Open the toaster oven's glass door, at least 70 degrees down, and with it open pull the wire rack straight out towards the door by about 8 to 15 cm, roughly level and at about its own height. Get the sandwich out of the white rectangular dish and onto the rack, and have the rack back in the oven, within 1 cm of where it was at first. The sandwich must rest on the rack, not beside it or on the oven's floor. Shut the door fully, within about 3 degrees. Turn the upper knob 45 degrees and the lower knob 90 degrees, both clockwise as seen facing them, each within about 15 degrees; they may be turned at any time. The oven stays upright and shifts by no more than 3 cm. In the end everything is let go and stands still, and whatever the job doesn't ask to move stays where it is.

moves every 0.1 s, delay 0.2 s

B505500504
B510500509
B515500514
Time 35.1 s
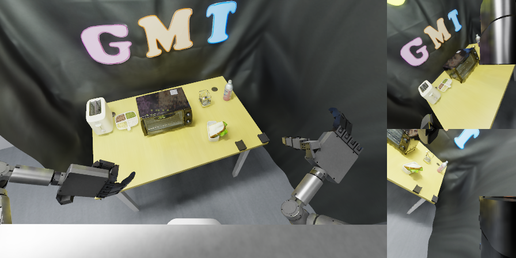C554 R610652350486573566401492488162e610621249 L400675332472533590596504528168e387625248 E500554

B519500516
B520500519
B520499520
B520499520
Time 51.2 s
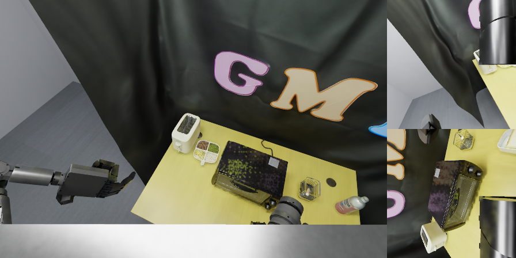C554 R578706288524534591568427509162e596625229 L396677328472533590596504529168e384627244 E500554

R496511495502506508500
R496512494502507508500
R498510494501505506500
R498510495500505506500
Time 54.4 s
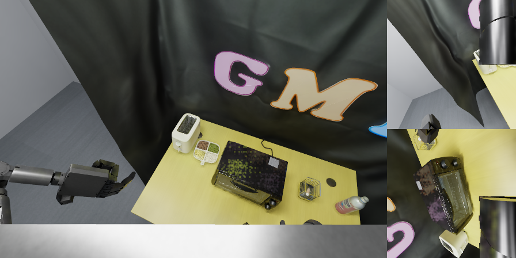C554 R572723281539541583590462477162e603624217 L396677328472533590596504529168e384627244 E500554

hold
hold
hold
R497502505501500498478
R494503510501499497478
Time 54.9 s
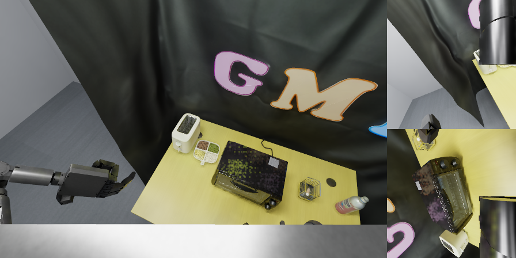C554 R572724281539541583590463476162e603624217 L396677328472533590596504529168e384627244 E500554

R492503512501499496493
R493503512501499496500
R492503512501498496500
R493503512501499496468
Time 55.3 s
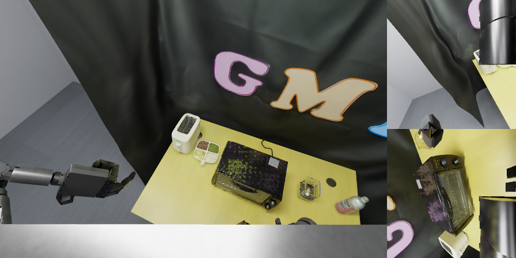C554 R570725284540538583588459477141e600625220 L396677328472533590596504529168e384627244 E500554

R492503513501499496468
R492503513501498496491
R493503513501498496500
R493503513500499496500
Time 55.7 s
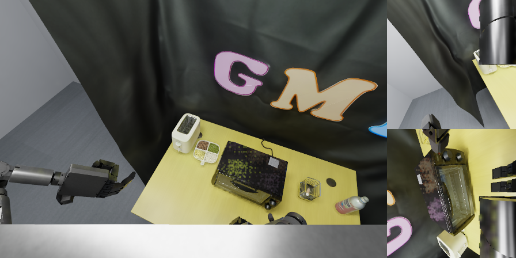C554 R568727289541535584586453478109e595625226 L396677328472533590596504529168e384627244 E500554

R492502513501499496500
R492502513501499496500
R495502508e498499515
R495502509501499498468e498498516
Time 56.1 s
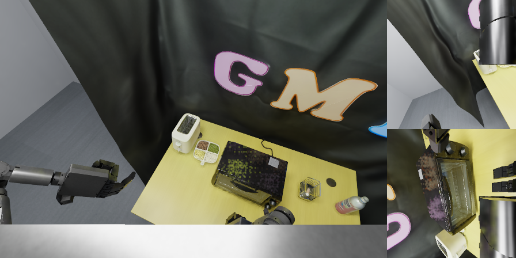C554 R565728294541531585583448479110e590625233 L396677328472533590596504529168e384627244 E500554

R496503512501498496468
R494503513501498495490
R492502513501498496500
R492502513501499496500
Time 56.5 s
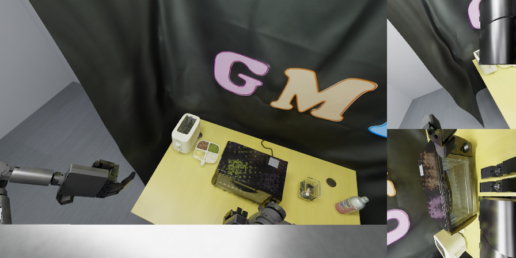C554 R563729298542529586581445480078e586624240 L396677328472533590596504529168e384627244 E500554

R492503513501499496500
R492503513501498496500
R495501509501499497500
R495500510500499497473
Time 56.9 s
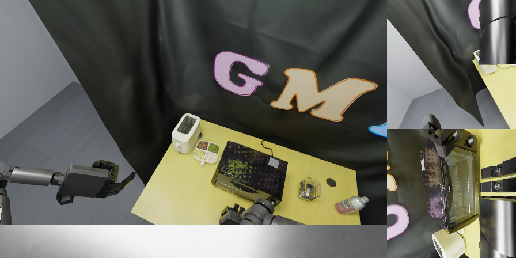C554 R560731303542525587578440480078e578620248 L396677328472533590596504529168e384628244 E500554

R494503512500499496473
R493505514501499496492
R493505514502498497500e496516508
R494505514501498497500e495514509 L500497500
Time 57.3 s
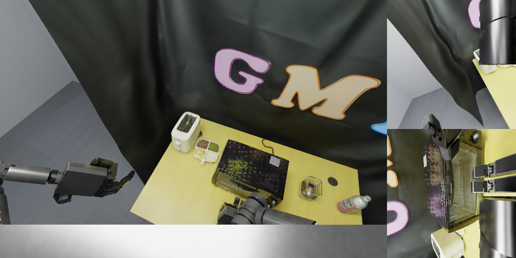C554 R560725308542523588574436481051e574614252 L399671329471533590596504529168e386626246 E500554

R495504515501498496500 L500494499
R495505512501499497500 L500494499
R498504511501500498494 L500494499
R501504512501500499494 L500493499
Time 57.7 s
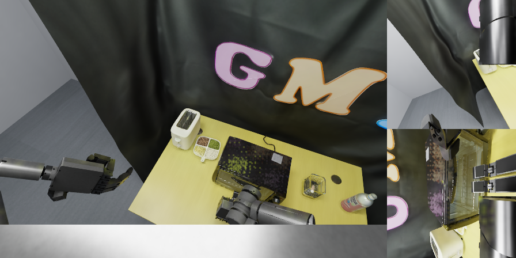C554 R559719315541519589572433482052e574614257 L400665330471533590596504529168e387627249 E500554

R502503512 L499493499
R502503510500500499500 L499493499
R502502510 L500493499
R501503509e497502509 L500496500
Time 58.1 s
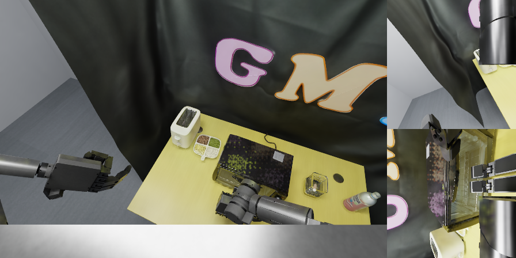C554 R560714318541518589571432481047e575611258 L400659329471533590596504529168e387625249 E500554

R502501508500499498500 L500496499
R502502507 L500497499
R502502506e499499505 L500498500
R502501506 L500497499
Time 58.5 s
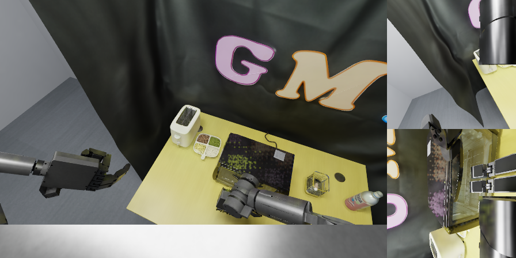C553 R561711323541518590570431482047e574607263 L401654331471533590596504529168e387623252 E500554

R503501507 L500497500
R503501505
R502501505
R502502503e509503507
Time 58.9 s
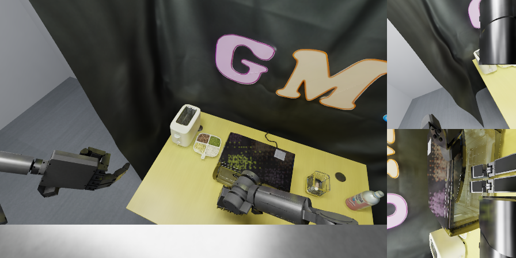C554 R561710325541518590570431482047e573606264 L400652331471533590596504529168e386623253 E500554

R501502503e510503508
R503501505
R502500504
R501501503
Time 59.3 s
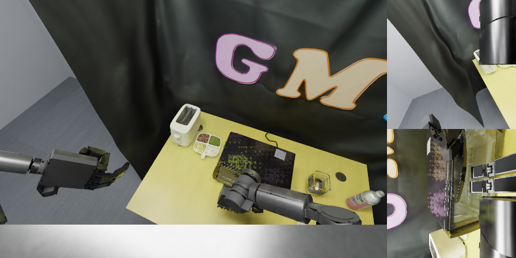C554 R562709326541518590570431482047e575606266 L400651331471533590596504529168e386623254 E500554

R501501503e508501507
R501502502e508500508
R503501503
R502501503
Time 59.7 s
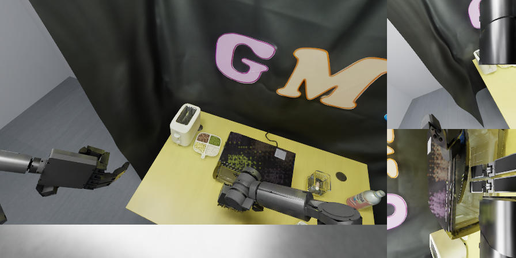C554 R560710326540518590570431483047e575607267 L399652329471533590595504530168e385624252 E500554

R501501503
R501501503e504494510
R500501503e506497512
R505500506
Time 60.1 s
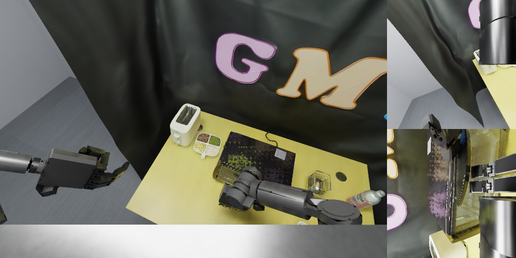C554 R560710327540518590570431483047e575606269 L399651329471533590595504530168e385624252 E500554

R502500504
hold
hold
hold
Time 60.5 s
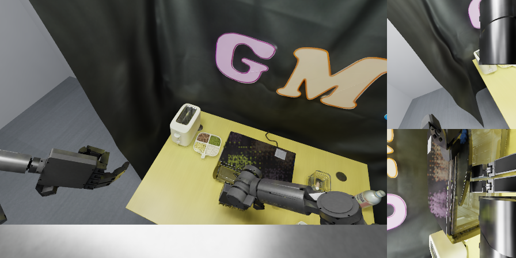C554 R561710328540518590570430483047e576605272 L399651329471533590595504530168e385624252 E500554

Re505502501
Re505502501
Re505502501
Re505502501
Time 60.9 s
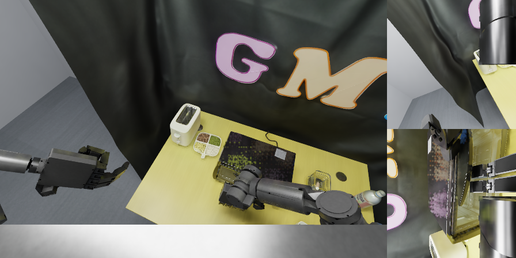C554 R561710328540518590570430483047e575604272 L399651329471533590595504530168e385624252 E500554

R500501500500500500474
R500501500500500500474
R500501500500500500489
hold
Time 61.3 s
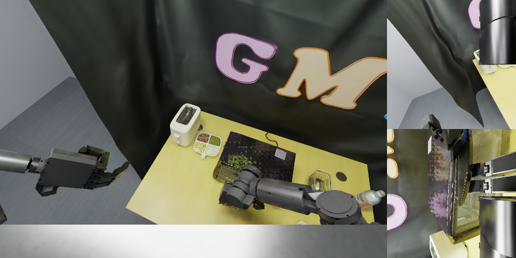C554 R562710329540517590570430483030e575604272 L399651329471533590595504530168e385624252 E500554

hold
hold
hold
R498501496501500500507
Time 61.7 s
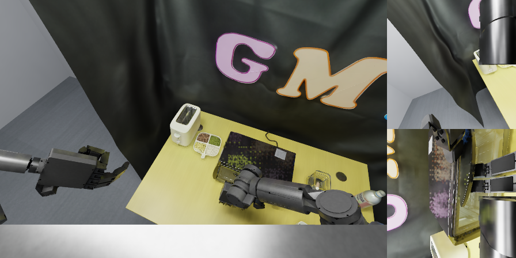C554 R562710329540517590569430482025e575604272 L399651329471533590595504530168e385624252 E500554

R497502493503500499500
R496502490503500498500
R495502489503500499500
R494503488503500499500e493507481
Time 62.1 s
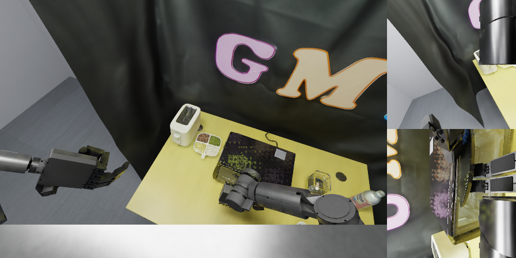C554 R563709328541513590568430479025e575604269 L400650331472533590596504529168e386623254 E500554

R492504483503501498500e496506483
R493504488
R495503490503499499500
R495504489504499499500e500506488
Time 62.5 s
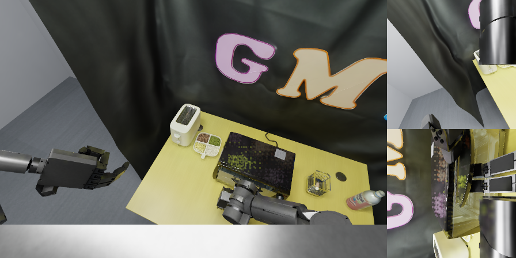C554 R561711323543508590566429475025e571607262 L400650331472533590596504529168e386623254 E500554

R495505487504500498500
R493507486503500499500
R494507489504499497500
R494508487504500498500e500504503
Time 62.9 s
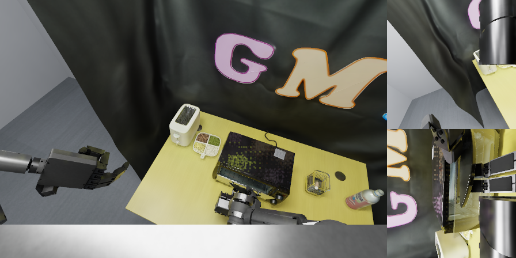C554 R558712319542502591565430471025e571609258 L400650331471533590596504529168e386623254 E500554

R495507490e503498512 Le500499498
R499504495503497497500 L500498498
R496506492505499497500 L500498499
R495509489505499498500
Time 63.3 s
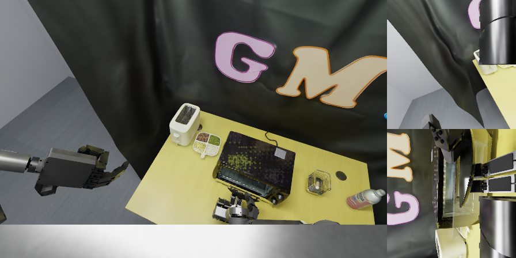C554 R555714313542497591564430468025e570611258 L398650329471533590595504530168e385624253 E500554

R496507492e498507500
R498504498500499499528 L499498499
R500502501500500499528 L500497499
R500502500500500500510 L500499500
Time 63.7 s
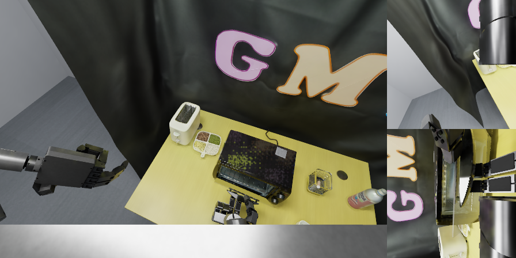C554 R554712310541492591563430465033e569609254 L400647329471533590595504529168e386622254 E500554

hold
hold
hold
R498501495500500504500
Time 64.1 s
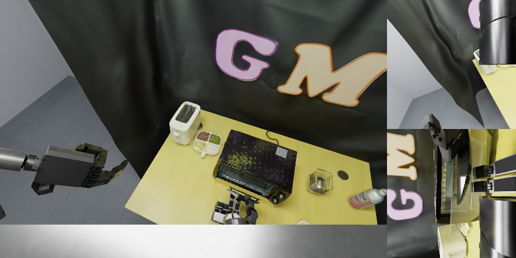C554 R554711310541492591563430466052e569609255 L400646329471533590595504529168e386621255 E500554

R496501489499500507500
R497499488498500507500 L500498498
R496498487497500508500
R495495487496500509500 L499503500
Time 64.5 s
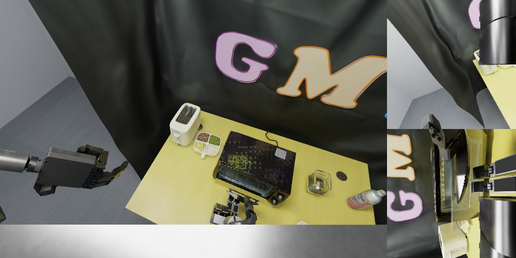C554 R551717308541495591567434466053e570612254 L398649329470533590595504530168e385623253 E500554

R496494487496500510500e562513536 L500505499e501504499
R498495490497501508500e565521541 L500506499e500513503
R495485502497501508494e553515535 L500510502e499513501
R498483506495500505494 L499508501
